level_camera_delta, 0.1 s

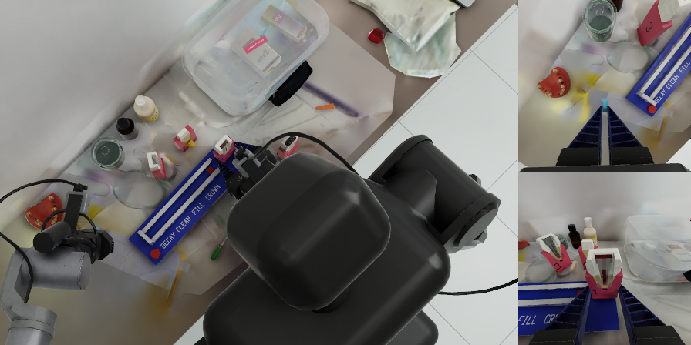R -74 1386 315, -68 38 63, 68 0 73, 48. L -347 1355 129, 2 94 34, 100 0 -8, 11. Camera 1439, 0 98 19, 100 0 0

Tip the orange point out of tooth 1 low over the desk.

R498500498500500501457 L500500500500500500489
